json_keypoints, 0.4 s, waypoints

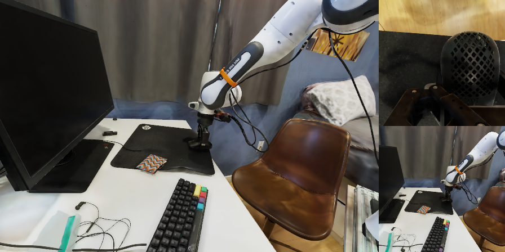R 648 -1 24, 1 0 -100, -77 63 -1, 68. Camera 214 593 398, 62 -70 -36, -71 -69 12
{"arm": {"points": [646.2, -1.2, 144.4, 681.9, -29.3, 25.0, 614.0, 26.4, 23.9]}}

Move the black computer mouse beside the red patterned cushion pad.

{"arm": {"points": [640.9, -1.4, 188.1, 659.0, -17.1, 68.1, 621.9, 13.3, 68.1]}}
